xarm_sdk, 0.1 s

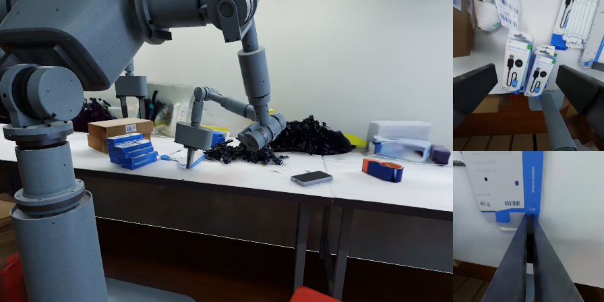R 373 -92 18, 1 18 -98, -3 -98 -18, 0. L 433 201 211, 1 0 -100, -10 -100 0, 87. Camera -647 -542 382, 93 26 -26, 27 -96 0
right.set_servo_cartesian([372.9, -92.5, 17.9, -169.5, -0.1, -1.7])
right.set_gripper_position(0)
left.set_servo_cartesian([433.0, 201.3, 210.5, 179.9, -0.7, -5.6])
left.set_gripper_position(844)

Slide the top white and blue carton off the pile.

right.set_servo_cartesian([360.7, -91.0, 16.8, -169.6, 0.1, -1.3])
left.set_servo_cartesian([433.1, 201.3, 210.6, 179.9, -0.7, -5.6])
